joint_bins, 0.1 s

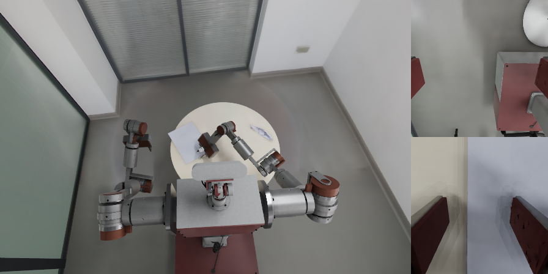R joints 143 -101 -125 -47 45 85 -86, 470 61 33, -6 45 -89, 87 46 17, 46. L joints -115 -87 103 -109 -11 131 -19, 469 430 142, 1 0 -100, 1 -100 0, 84. Camera -176 41 1375, 50 -1 -87, -6 -100 -2

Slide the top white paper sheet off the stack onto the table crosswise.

129 129 125 128 130 127 129 136 128 128 128 128 128 128 128 255
